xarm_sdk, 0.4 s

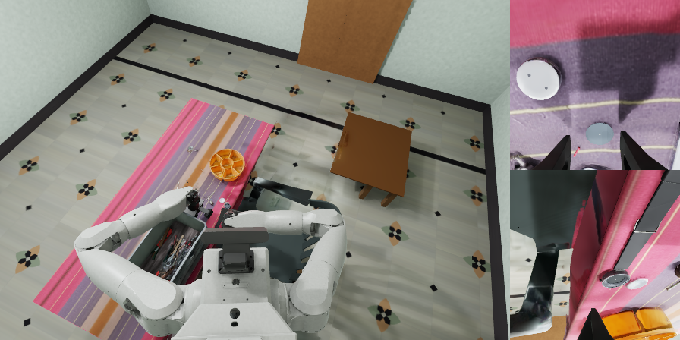R 485 52 73, 52 3 -86, 20 97 16, 0. L 513 239 24, 0 -1 -100, -89 45 0, 34. Camera -108 -27 1422, 54 -3 -84, -2 -100 3
right.set_servo_cartesian([485.4, 52.2, 72.7, 169.6, 29.5, 162.9])
right.set_gripper_position(0)
left.set_servo_cartesian([513.3, 239.3, 24.2, -179.9, -0.4, -116.9])
left.set_gripper_position(320)

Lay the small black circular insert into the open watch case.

right.set_servo_cartesian([485.3, 52.1, 72.7, 169.6, 29.5, 162.9])
left.set_servo_cartesian([512.1, 240.3, 10.6, -180.5, -0.3, -116.9])
left.set_gripper_position(328)
